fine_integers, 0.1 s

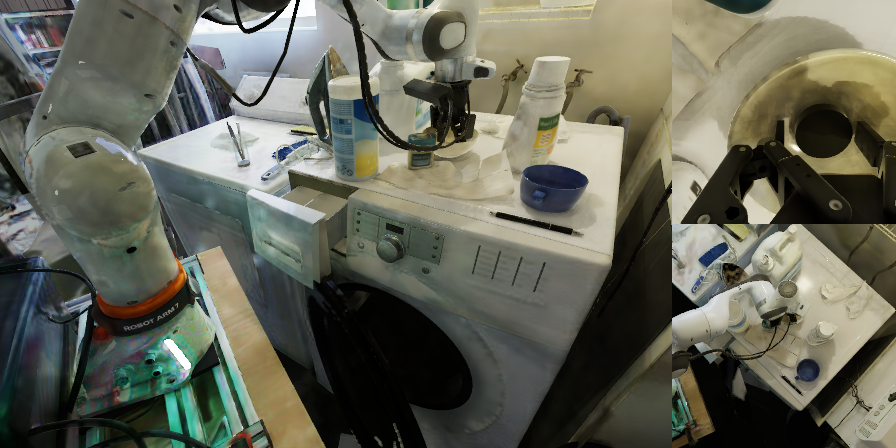R 737 78 16, 6 -2 -100, 16 99 -1, 62. Camera 89 -482 354, 38 73 -57, 86 -51 -8
73731,7836,1614,2395,30753,-286,6245

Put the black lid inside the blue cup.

73653,8086,1616,2394,30672,-17,6197
